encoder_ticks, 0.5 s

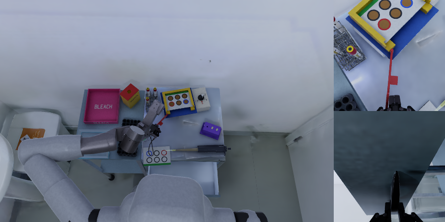R joints -53 17 -21 -78 79 -7 64, 79 -73 -92, 82 58 -2, -2 -1 -100, 11. L joints -85 47 98 -125 -123 31 55, 402 54 105, 47 -32 -82, -55 -83 1, 0. Camera 30 -1 1134, 40 1 -92, 2 -100 0
1440,2237,1809,1163,2942,1969,2777,11,1076,2577,3160,628,647,2403,2668,0

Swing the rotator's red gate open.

1440,2237,1809,1163,2942,1969,2777,0,1071,2606,3160,647,668,2430,2627,0
